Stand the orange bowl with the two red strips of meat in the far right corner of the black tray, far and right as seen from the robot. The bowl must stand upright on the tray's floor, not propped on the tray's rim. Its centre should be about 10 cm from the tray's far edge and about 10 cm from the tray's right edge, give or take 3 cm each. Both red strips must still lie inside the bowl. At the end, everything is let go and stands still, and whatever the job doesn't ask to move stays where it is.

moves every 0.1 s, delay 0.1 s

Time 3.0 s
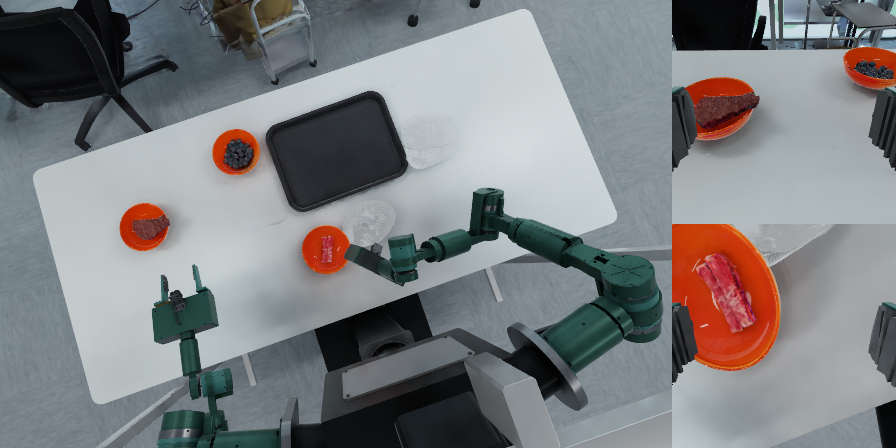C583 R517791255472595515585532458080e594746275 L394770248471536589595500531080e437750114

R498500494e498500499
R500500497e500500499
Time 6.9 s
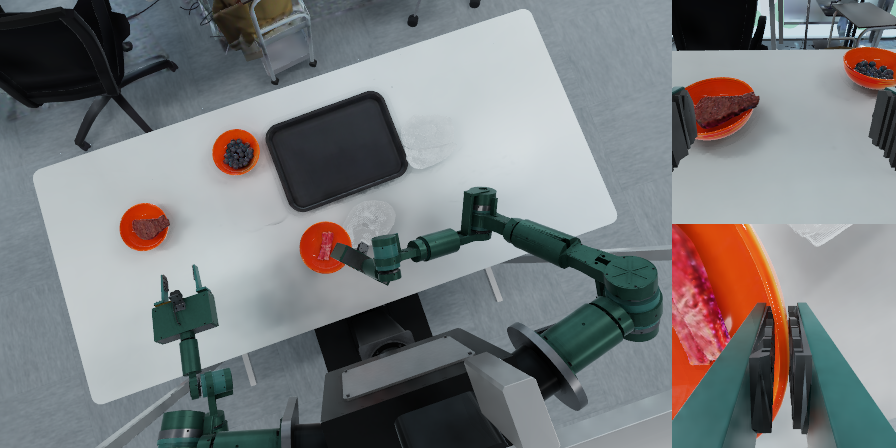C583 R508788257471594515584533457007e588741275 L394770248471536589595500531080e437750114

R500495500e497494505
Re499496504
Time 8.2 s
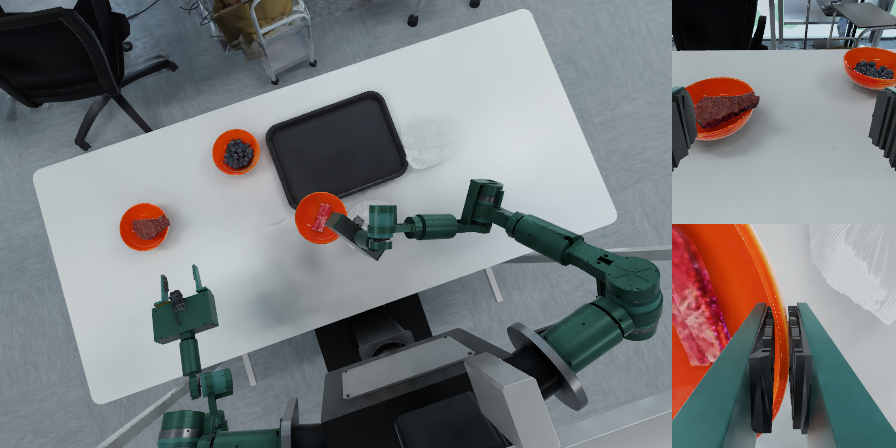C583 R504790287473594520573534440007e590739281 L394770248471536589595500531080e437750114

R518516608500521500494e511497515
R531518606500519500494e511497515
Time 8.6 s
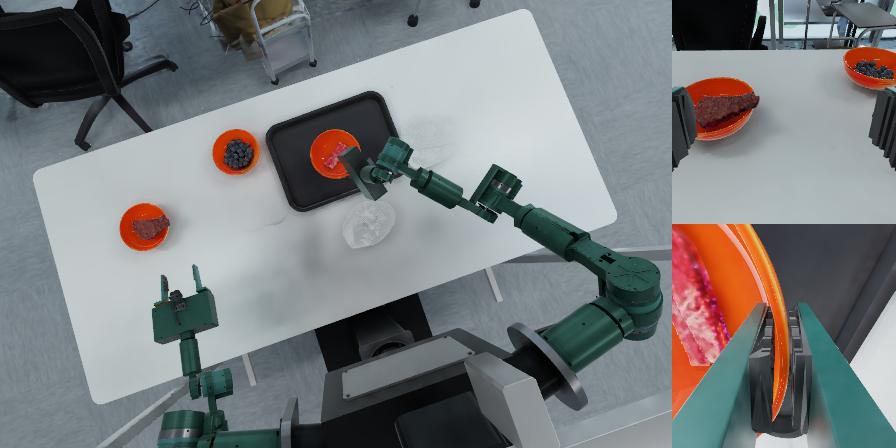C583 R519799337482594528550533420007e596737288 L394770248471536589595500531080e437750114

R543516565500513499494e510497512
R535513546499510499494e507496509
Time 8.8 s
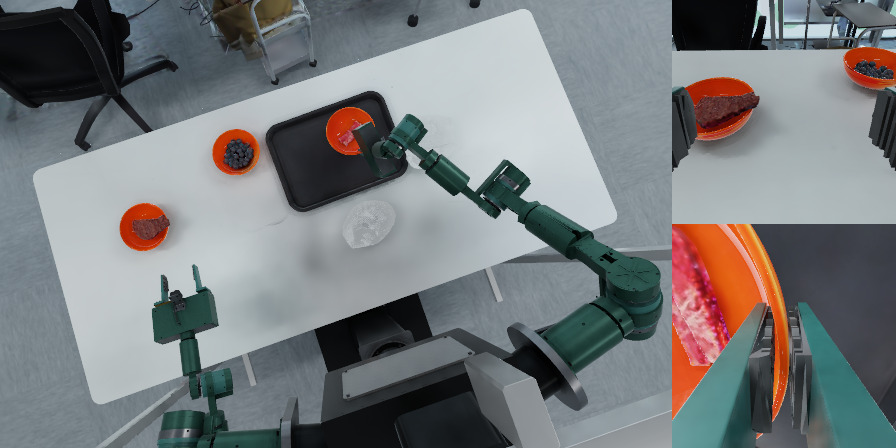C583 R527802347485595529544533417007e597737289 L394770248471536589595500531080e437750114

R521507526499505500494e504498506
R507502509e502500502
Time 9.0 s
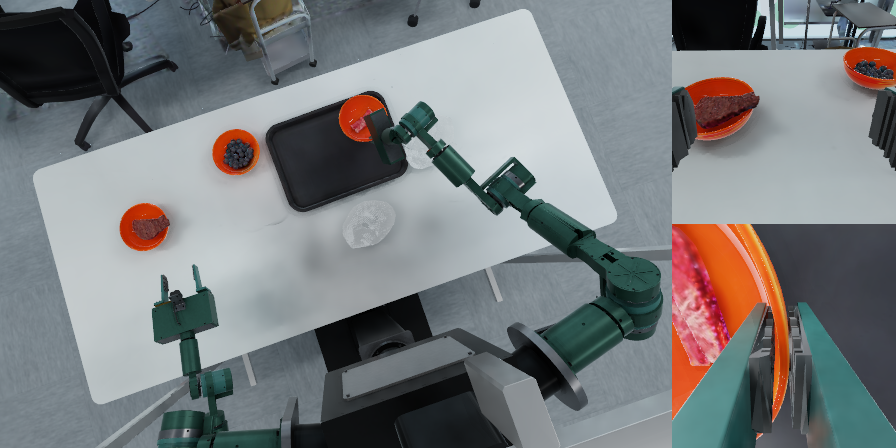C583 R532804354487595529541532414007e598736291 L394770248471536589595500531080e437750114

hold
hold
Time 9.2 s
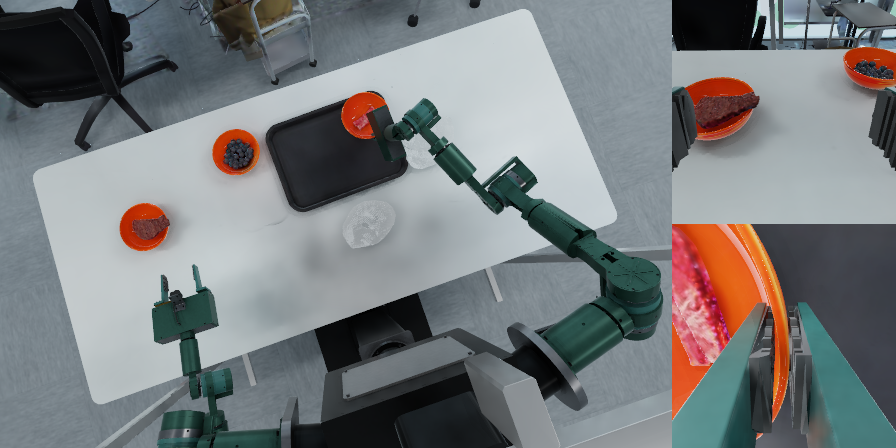C583 R532804354487595529541532414007e598736291 L394770248471536589595500531080e437750114

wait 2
R500505500501501500494
R500512500
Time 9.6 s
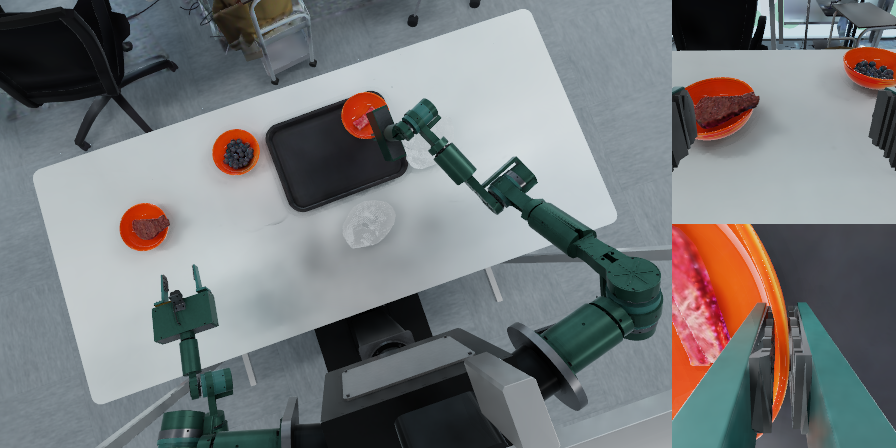C583 R532805354486594530540533415007e598737291 L394770248471536589595500531080e437750114

R500512500
R500512500
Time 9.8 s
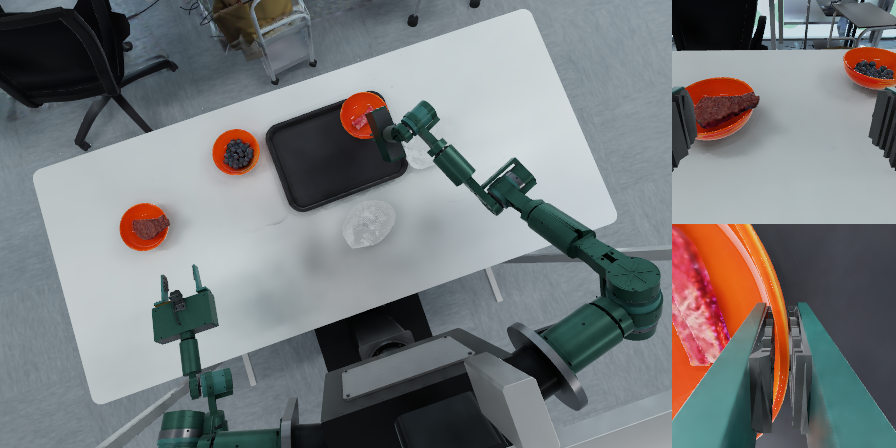C583 R532808354487595530540532414007e598737290 L394770248471536589595500531080e437750114

R500513500
R500512500
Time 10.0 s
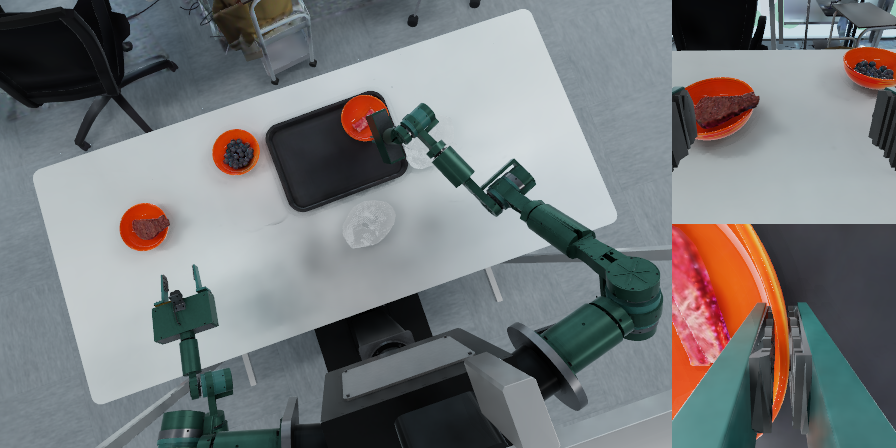C583 R532811354487595530540532414007e598737290 L394770248471536589595500531080e437750114

R500508500
R500505500
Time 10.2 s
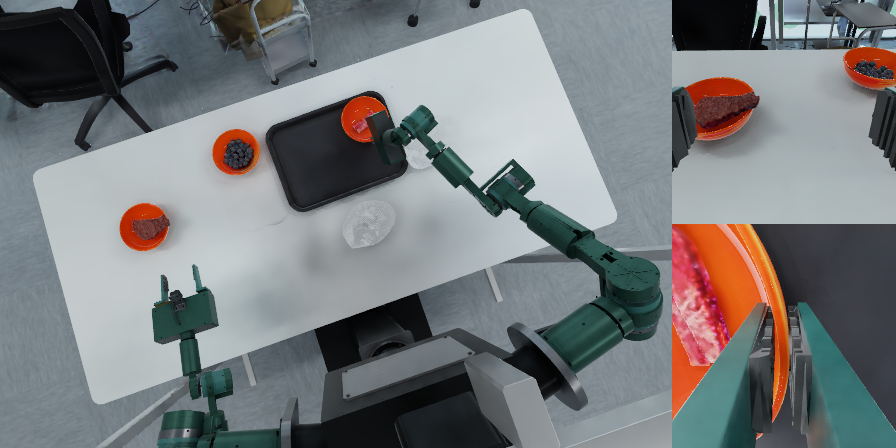C583 R532813354487595530540532414007e598738289 L394770248471536589595500531080e437750114

R500504500
R500503500
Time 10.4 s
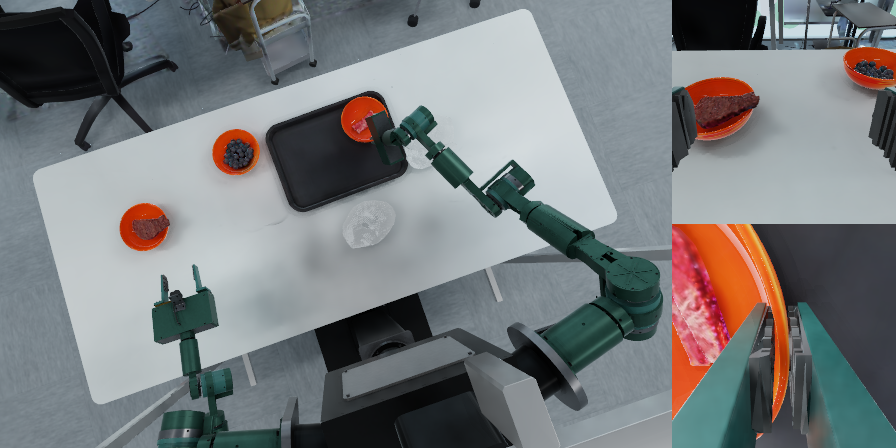C583 R532813354486594530540533414007e598738289 L394770248471536589595500531080e437750114

R500501500500500499522
R500500500500500499522
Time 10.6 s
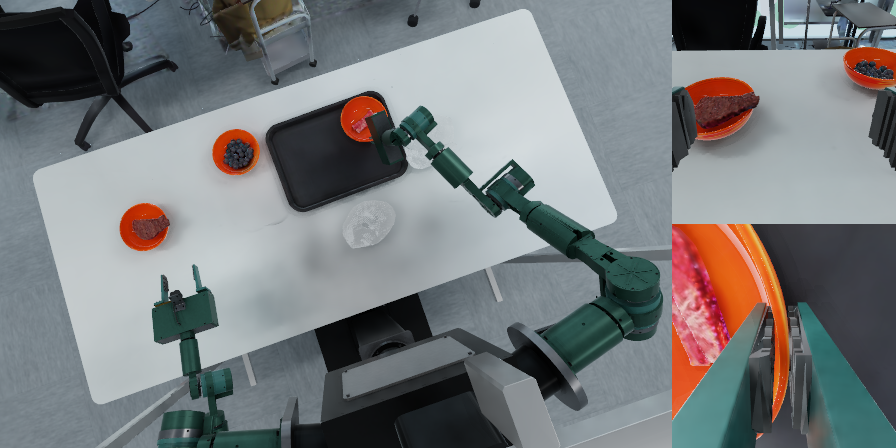C583 R532813354487594530540533414018e597737289 L394770248471536589595500531080e437750114

R500501499500500500515
hold
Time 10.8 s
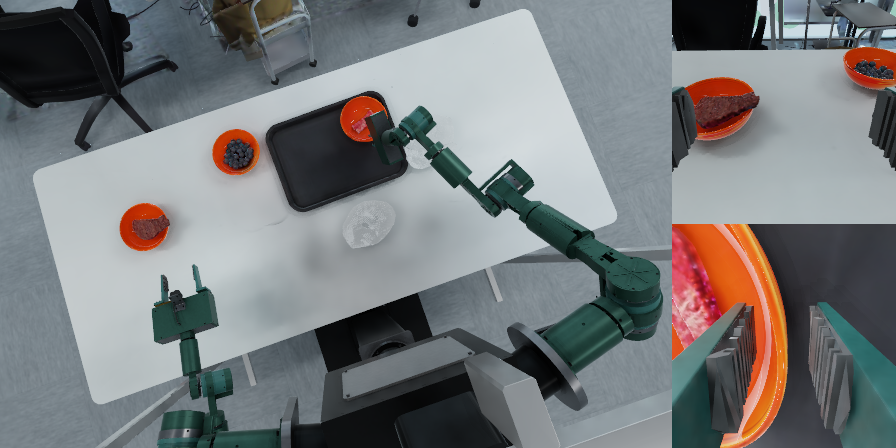C583 R532813354487594530540533414028e597737289 L394770248471536589595500531080e437750114

hold
hold
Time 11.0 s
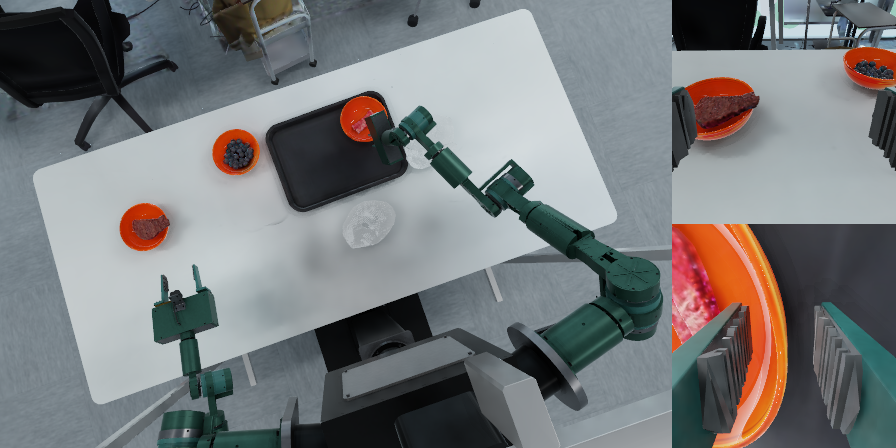C583 R532813354487594530540533414028e597737289 L394770248471536589595500531080e437750114

hold
R501489497500500500512
R503479494500500500512
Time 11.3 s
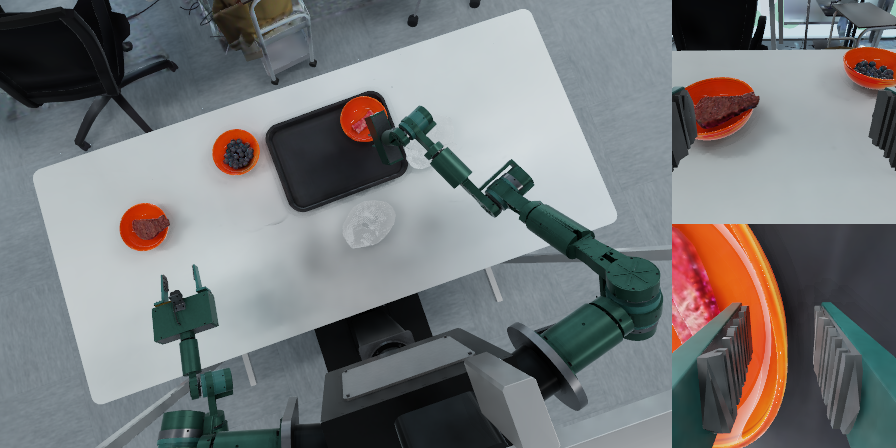C583 R532810353487594530540533415038e598738289 L394770248471536589595500531080e437750114

R505469490500500500520
R507460488500500500516
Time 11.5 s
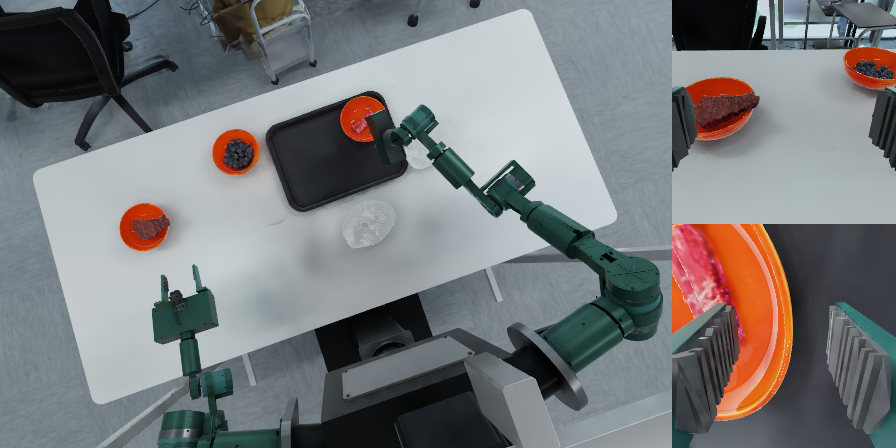C583 R532804352487594531540533415048e600739290 L394770248471536589595500531080e437750114

R507461488500500500523
R506465489500500500516
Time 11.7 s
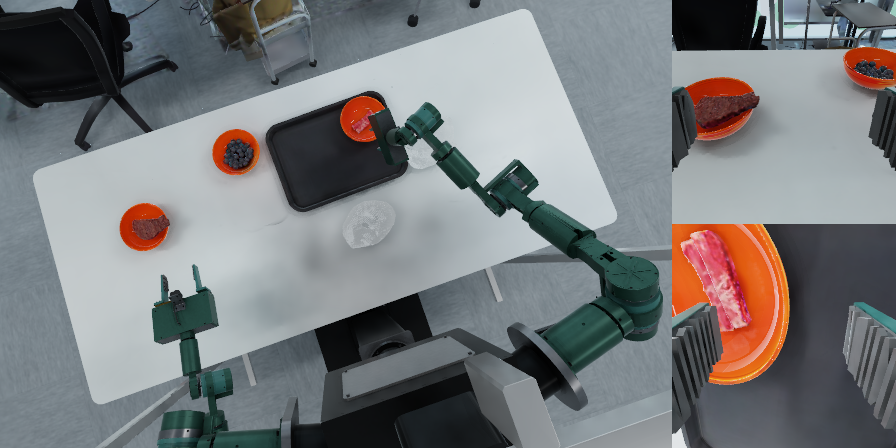C583 R534795349487594530540533415064e601739290 L394770248471536589595500531080e437750114

R503481494500500500507
R501496499
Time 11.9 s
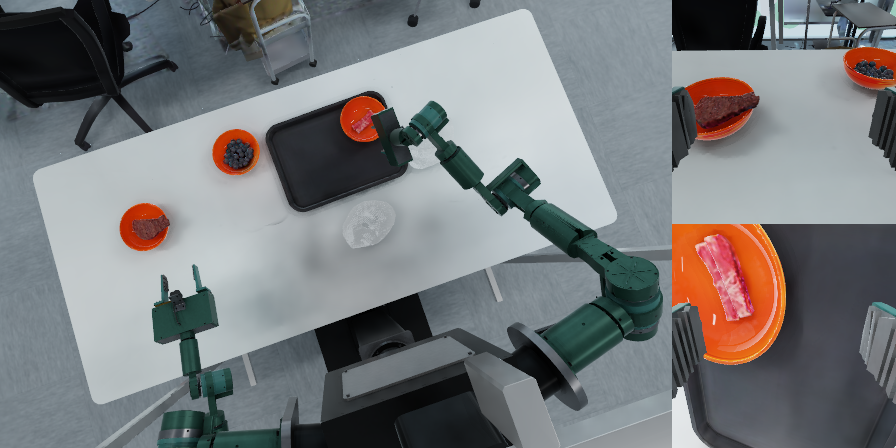C583 R534790347486594530540533415072e602739291 L394770248471536589595500531080e437750114

hold
hold
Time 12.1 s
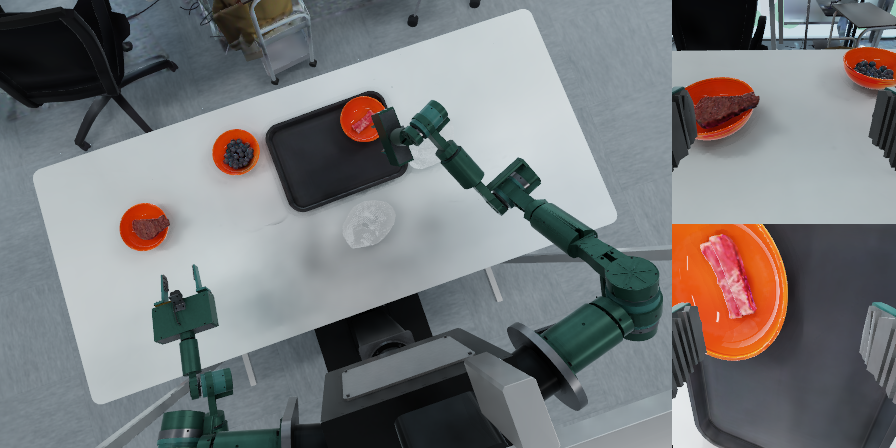C583 R534790347486594530540533415072e602739291 L394770248471536589595500531080e437750114

hold
hold
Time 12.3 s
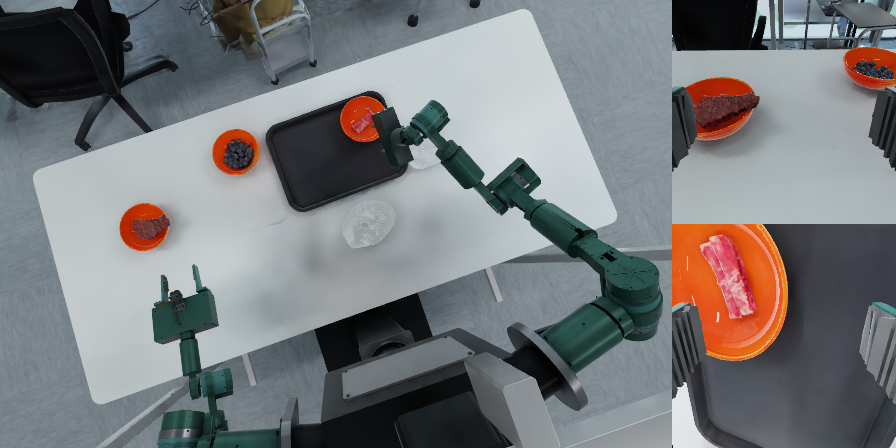C583 R534790347487594530540533415072e602739291 L394770248471536589595500531080e437750114

hold
hold
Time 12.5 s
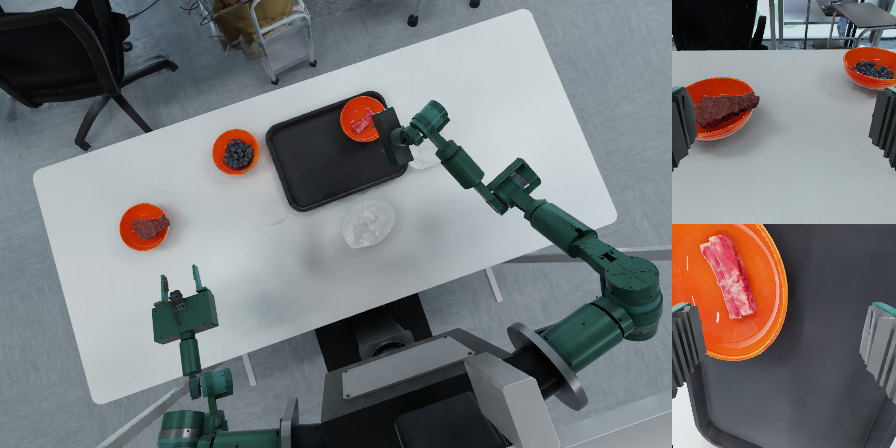C583 R534790347487594530540533415072e602739291 L394770248471536589595500531080e437750114

hold
hold
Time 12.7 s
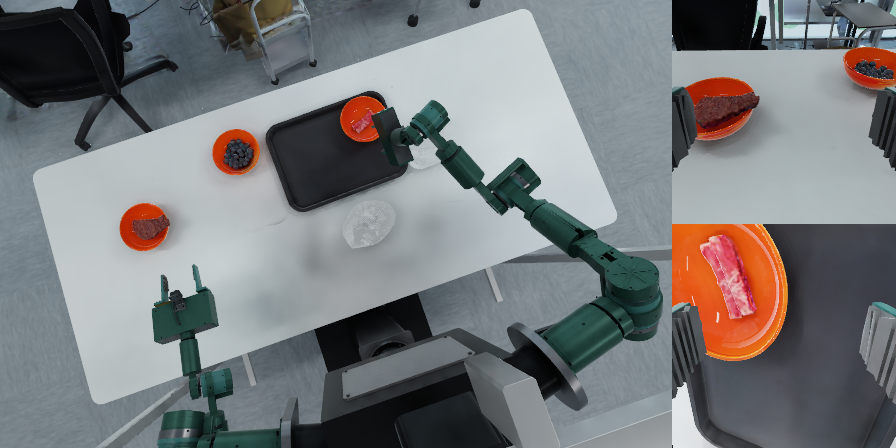C583 R535790347487594530540533415072e602739291 L394770248471536589595500531080e437750114

hold
hold
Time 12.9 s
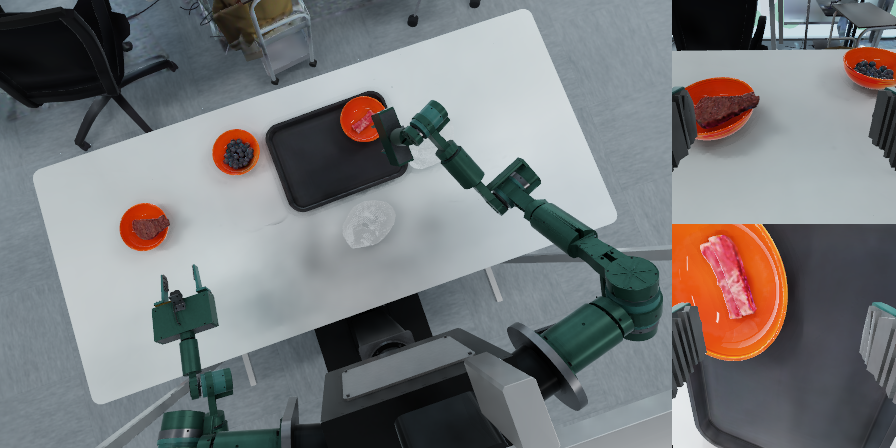C583 R535790347487594530540533415072e602739291 L394770248471536589595500531080e437750114

hold
hold
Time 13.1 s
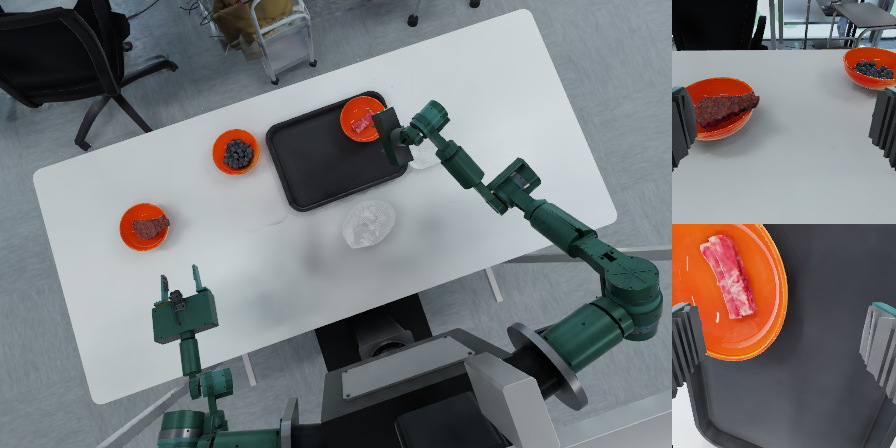C583 R535790347487594530540533415072e602739291 L394770248471536589595500531080e437750114

done
